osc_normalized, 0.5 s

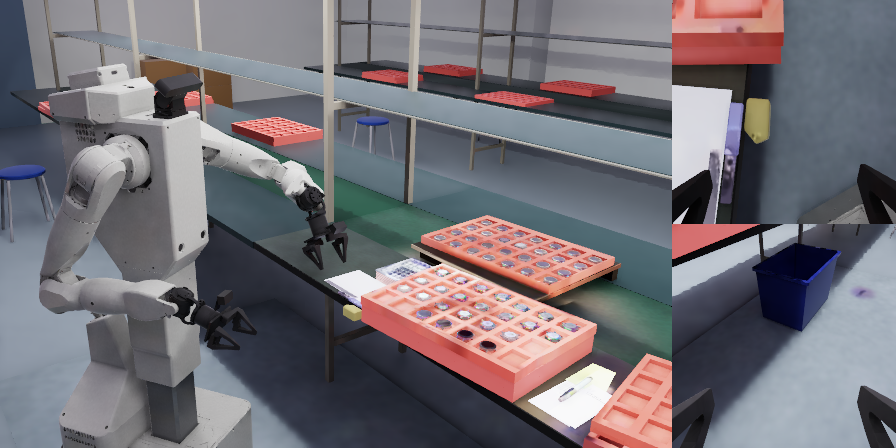R 453 -242 49, 95 1 -33, 1 -100 0, 89. L 559 115 146, 47 -26 -84, -46 -89 1, 90. Base. Camera 1284 -1603 952, -36 87 -34, 92 38 0

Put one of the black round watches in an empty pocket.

[0.000, 0.000, 0.000, 0.000, 0.000, 0.000, -0.98, 0.149, -0.068, 0.042, 0.051, 0.085, -0.037, -0.99, 0.000, 0.000, 0.000]
